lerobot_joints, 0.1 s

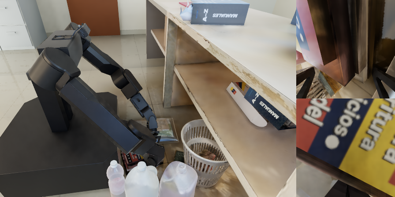R joints -46 22 104 -43 23 42 -30, 336 -201 -367, -28 29 -92, 76 65 -3, 0. L joints 41 -2 -97 32 -55 3 30, 408 -59 -342, 3 -66 -75, -6 75 -66, 100. Camera 252 -850 573, 12 82 -56, 99 -14 0
{"right_j1.pos": -45.5, "right_j2.pos": 21.7, "right_j3.pos": 103.6, "right_j4.pos": -43.4, "right_j5.pos": 22.7, "right_j6.pos": 41.6, "right_j7.pos": -30.1, "right_grip.pos": 0, "left_j1.pos": 41.0, "left_j2.pos": -2.2, "left_j3.pos": -97.2, "left_j4.pos": 32.1, "left_j5.pos": -55.1, "left_j6.pos": 2.9, "left_j7.pos": 29.8, "left_grip.pos": 100}

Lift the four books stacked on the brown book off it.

{"right_j1.pos": -45.8, "right_j2.pos": 23.8, "right_j3.pos": 103.3, "right_j4.pos": -48.1, "right_j5.pos": 22.4, "right_j6.pos": 41.1, "right_j7.pos": -30.5, "right_grip.pos": 0, "left_j1.pos": 42.0, "left_j2.pos": -5.4, "left_j3.pos": -96.8, "left_j4.pos": 37.2, "left_j5.pos": -54.8, "left_j6.pos": 1.8, "left_j7.pos": 28.4, "left_grip.pos": 100}
